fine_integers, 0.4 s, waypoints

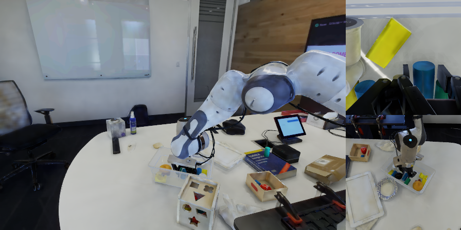R 595 305 19, 4 -4 -100, 57 82 -1, 45. Camera -149 614 669, 89 -29 -34, -30 -95 2
59468,30506,1888,9301,29494,-335,4459

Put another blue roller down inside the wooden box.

59349,30465,1928,9325,29494,-337,4403
